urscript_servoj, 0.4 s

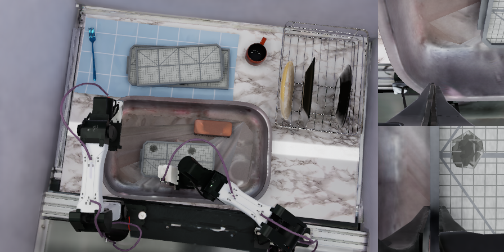R joints 63 103 64 -12 -21 -24, 154 103 64, -6 69 -72, 100 7 -1, 7. L joints 3 87 89 -87 2 2, 232 320 202, 7 -1 -100, 6 -100 1, 0. Camera 148 55 1505, 14 2 -99, 13 -99 0
servoj([1.0950, 1.7936, 1.1129, -0.2023, -0.3604, -0.4209]) # right
rq_move(235) # right
servoj([0.0568, 1.5181, 1.5457, -1.5215, 0.0317, 0.0287]) # left
rq_move(255) # left

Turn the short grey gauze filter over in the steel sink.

servoj([1.0954, 1.8225, 1.0899, -0.1437, -0.3675, -0.4147]) # right
rq_move(254) # right
